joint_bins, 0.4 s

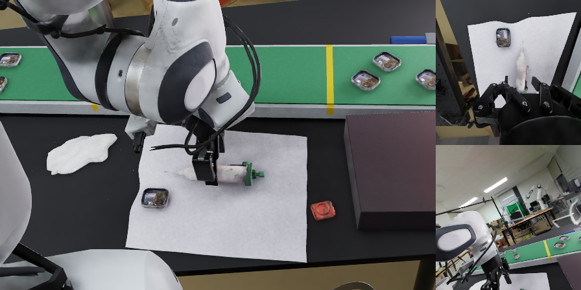R joints 13 13 -20 -151 16 162 72, 411 -74 51, -2 0 -100, 100 -6 -2, 67. Camera -123 -204 748, 63 14 -76, 9 -99 -11

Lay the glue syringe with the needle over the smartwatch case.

122 136 136 130 136 135 123 194
